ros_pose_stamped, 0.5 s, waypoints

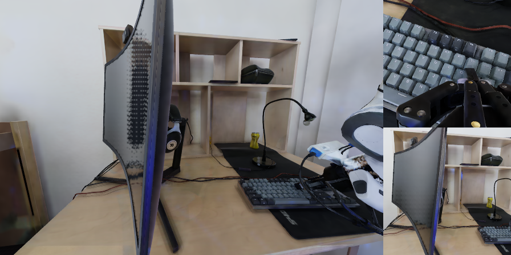R 485 -86 46, 73 13 -68, 18 -98 0, 0. Camera 125 382 342, 97 -15 -17, -16 -99 0
pose: {position: {x: 0.4849, y: -0.0855, z: 0.0463}, orientation: {x: -0.912, y: -0.082, z: -0.401, w: 0.034}}
gripper: {position: 0.0000}

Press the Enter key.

pose: {position: {x: 0.4505, y: -0.1367, z: 0.0719}, orientation: {x: -0.916, y: -0.037, z: -0.400, w: 0.017}}
